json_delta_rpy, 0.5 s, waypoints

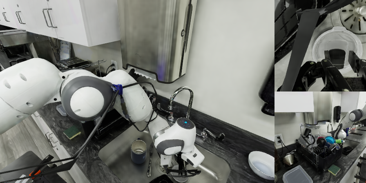R 547 -422 -121, 4 -7 -100, 92 39 1, 39. Camera 77 -467 618, 73 47 -50, 53 -85 -3

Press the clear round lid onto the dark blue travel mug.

{"arm": {"position": {"x": -2.7, "y": -2.2, "z": -1.3}, "rotation": {"roll": -0.8, "pitch": 1.2, "yaw": -1.1}, "grip": 0.45}}
